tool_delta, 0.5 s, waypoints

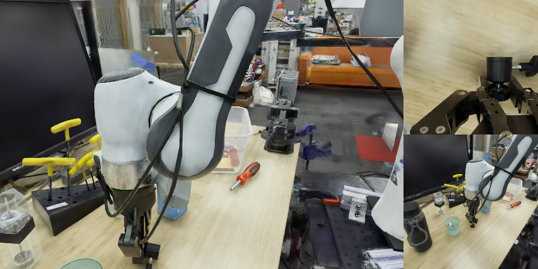R -118 424 420, 1 100 1, -5 1 -100, 30. Camera 447, 0 39 92, 100 0 0

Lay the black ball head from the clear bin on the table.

R499500506500500500471
